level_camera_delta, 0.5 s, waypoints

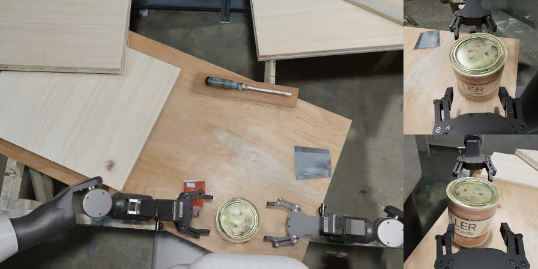R 162 950 80, -97 21 12, 10 -11 99, 72. L 11 941 95, 91 42 -4, -10 11 -99, 71. Camera 1044, 0 96 30, 100 0 0

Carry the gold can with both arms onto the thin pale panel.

R483503495499500500501 L512506494500500500501
